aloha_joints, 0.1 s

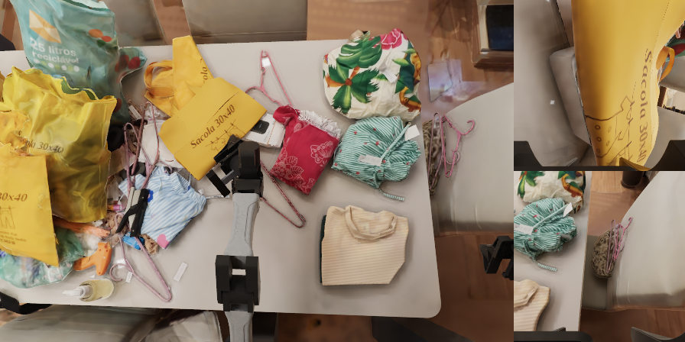R joints 1 74 72 -43 0 -1, 336 -296 223, 71 1 -70, 3 -100 1, 74. L joints -1 146 115 -13 -33 -117, 664 347 37, 61 53 -59, 46 37 81, 47. Camera 319 195 1057, 24 8 -97, 1 -100 -8
[-0.023, 2.555, 1.999, -0.219, -0.576, -2.039, 0.63, 0.018, 1.285, 1.250, -0.743, 0.001, -0.016, 1.00]

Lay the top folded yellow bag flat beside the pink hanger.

[-0.021, 2.554, 2.006, -0.226, -0.575, -2.034, 0.64, 0.018, 1.285, 1.250, -0.743, 0.001, -0.016, 1.00]
